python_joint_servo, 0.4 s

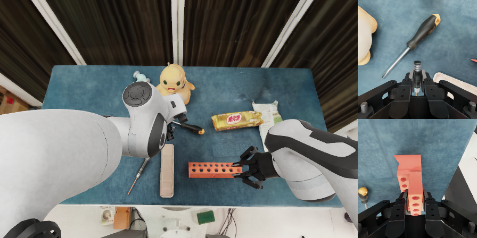R joints 16 -6 -24 -161 50 136 -8, 330 -198 101, -3 57 -82, -100 -5 0, 22. L joints -21 13 -3 -142 -21 165 16, 474 42 80, 12 -17 -98, -91 -42 -4, 11. Camera 194 -9 831, 39 2 -92, 6 -100 0
right.servo_j([0.274, -0.109, -0.415, -2.818, 0.876, 2.382, -0.147])
right.gripper.move(0.022)
left.servo_j([-0.372, 0.233, -0.052, -2.474, -0.366, 2.875, 0.282])
left.gripper.move(0.011)

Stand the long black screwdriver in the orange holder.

right.gripper.move(0.000)
left.servo_j([-0.150, 0.072, -0.292, -2.555, -1.024, 2.755, 1.145])
left.gripper.move(0.000)
